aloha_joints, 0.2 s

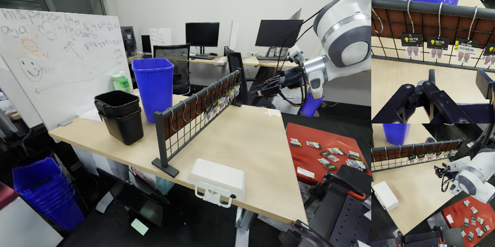R joints 29 -6 -45 -150 116 148 32, 523 -76 234, 79 31 -52, 39 -92 4, 58. Camera 229 513 460, 67 -51 -54, -61 -79 -1
[0.505, -0.110, -0.793, -2.621, 2.018, 2.575, 0.550, 0.66]

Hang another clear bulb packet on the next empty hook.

[0.354, 0.013, -0.725, -2.580, 1.945, 2.550, 0.544, 0.65]
